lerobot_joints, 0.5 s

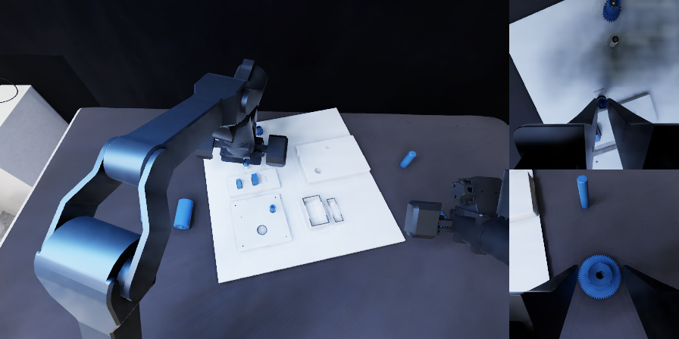R joints -4 79 33 -6 0 0, 333 -269 43, 63 -3 -78, -6 -100 -1, 53. L joints -16 123 99 -54 -2 -10, 446 129 45, 21 -2 -98, -10 -99 0, 9. Camera 118 70 538, 52 6 -85, 5 -100 -4
{"right_j1.pos": -3.8, "right_j2.pos": 79.2, "right_j3.pos": 33.4, "right_j4.pos": -5.6, "right_j5.pos": -0.4, "right_j6.pos": 0.1, "right_grip.pos": 62, "left_j1.pos": -16.2, "left_j2.pos": 123.2, "left_j3.pos": 99.2, "left_j4.pos": -54.0, "left_j5.pos": -2.4, "left_j6.pos": -10.0, "left_grip.pos": 11}

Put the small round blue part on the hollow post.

{"right_j1.pos": -3.8, "right_j2.pos": 80.9, "right_j3.pos": 32.2, "right_j4.pos": -3.0, "right_j5.pos": -0.5, "right_j6.pos": 0.0, "right_grip.pos": 62, "left_j1.pos": -16.2, "left_j2.pos": 123.5, "left_j3.pos": 99.1, "left_j4.pos": -53.7, "left_j5.pos": -2.3, "left_j6.pos": -10.0, "left_grip.pos": 4}
